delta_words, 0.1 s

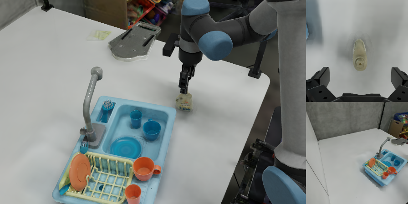R 117 758 803, 0 100 -1, 34 1 94, 85. Camera 887, 0 73 69, 100 0 0

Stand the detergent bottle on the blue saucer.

R down 20 near 1 tipaway 0 close 37
